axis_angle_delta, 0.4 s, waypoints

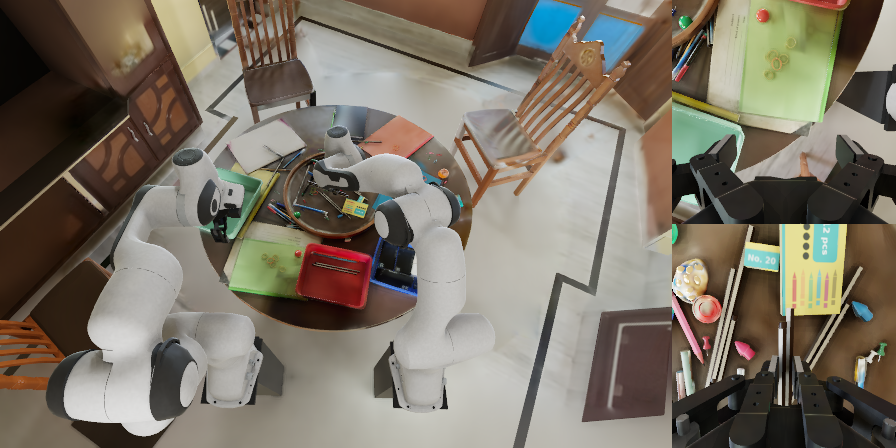R 643 -21 81, 0 0 -100, -94 35 0, 12. L 330 308 309, -1 -3 -100, -100 -2 1, 85. Camera -191 -30 1257, 50 1 -87, 2 -100 1

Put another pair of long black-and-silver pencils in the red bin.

right position: -17.4 -2.2 2.9; rotation: 0.04 -0.09 0.99 4.6; gripper: 0.0
